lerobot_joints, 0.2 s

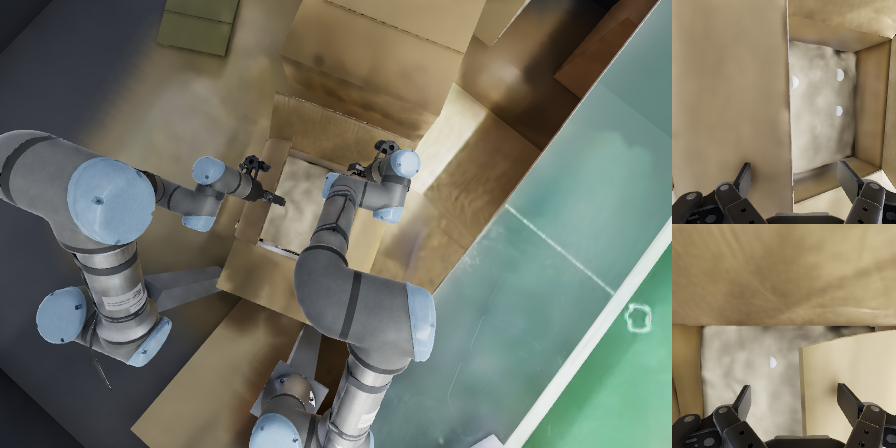R joints -74 -148 -84 -38 108 6, 691 -130 -153, -8 29 -95, 17 -94 -30, 87. L joints -82 -135 -131 -1 65 -2, 470 95 -150, 10 -41 -91, 15 -89 42, 88. Camera 430 -175 952, 7 4 -100, 50 -86 0
{"right_j1.pos": -74.0, "right_j2.pos": -147.5, "right_j3.pos": -84.1, "right_j4.pos": -38.1, "right_j5.pos": 107.6, "right_j6.pos": 5.6, "right_grip.pos": 100, "left_j1.pos": -81.7, "left_j2.pos": -135.3, "left_j3.pos": -131.0, "left_j4.pos": -1.2, "left_j5.pos": 65.0, "left_j6.pos": -2.5, "left_grip.pos": 100}

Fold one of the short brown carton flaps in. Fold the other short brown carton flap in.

{"right_j1.pos": -72.8, "right_j2.pos": -149.8, "right_j3.pos": -83.7, "right_j4.pos": -36.1, "right_j5.pos": 107.7, "right_j6.pos": 6.8, "right_grip.pos": 100, "left_j1.pos": -83.9, "left_j2.pos": -138.9, "left_j3.pos": -129.1, "left_j4.pos": 1.5, "left_j5.pos": 65.3, "left_j6.pos": -5.0, "left_grip.pos": 100}
